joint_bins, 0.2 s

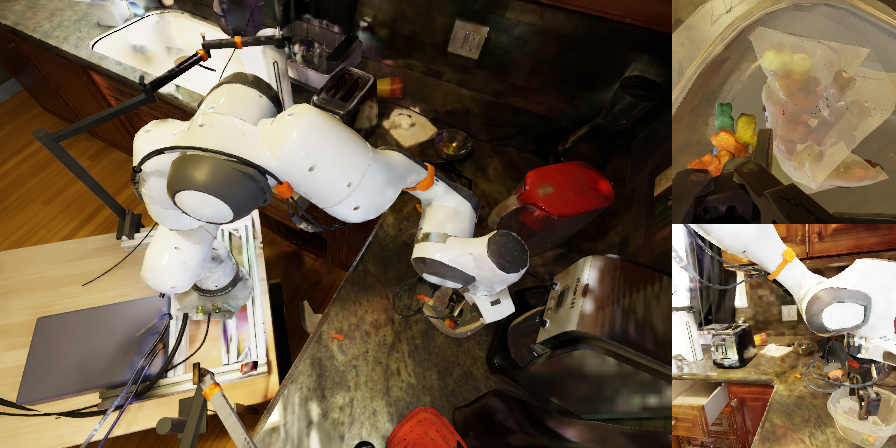R joints -21 16 0 -118 12 137 6, 574 -188 267, 10 13 -99, 59 79 16, 74. Camera 229 -403 1067, 11 51 -85, 98 -21 0

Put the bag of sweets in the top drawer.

128 133 128 127 129 134 126 213
